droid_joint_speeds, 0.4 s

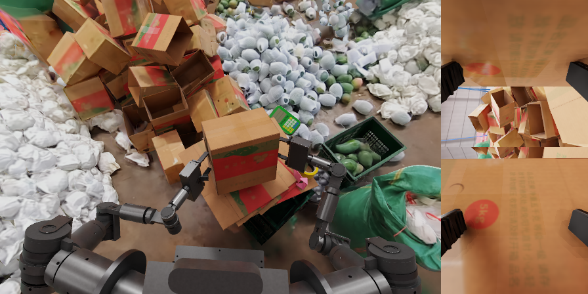R joints 121 -81 -62 -85 56 85 37, 595 -233 963, 49 83 -25, -29 -11 -95, 96. L joints 53 74 -10 -106 33 78 4, 485 78 964, 88 -43 -22, -30 -11 -95, 96. Camera -32 -8 2031, 49 2 -87, 6 -100 1

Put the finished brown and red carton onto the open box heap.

[0.10, 0.04, -0.04, -0.07, -0.18, 0.17, 0.35, 0.00, -0.01, 0.05, -0.24, -0.06, -0.35, -0.06, 0.15, 0.00]
